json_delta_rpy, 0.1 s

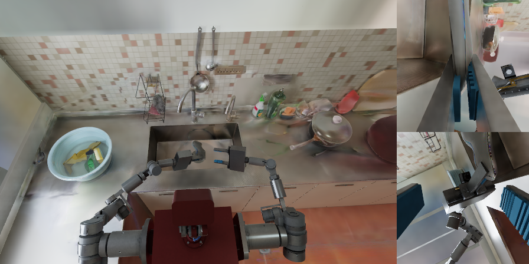R 457 -143 345, 31 93 -21, -44 -5 -89, 74. L 482 -53 282, 28 -90 -32, 11 -30 95, 5. Camera -97 -2 1413, 56 -3 -83, -5 -100 1

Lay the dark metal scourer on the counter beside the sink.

{"left": {"position": {"x": -10.6, "y": -4.7, "z": 16.2}, "rotation": {"roll": -4.2, "pitch": 3.7, "yaw": -0.1}, "grip": 0.00}}
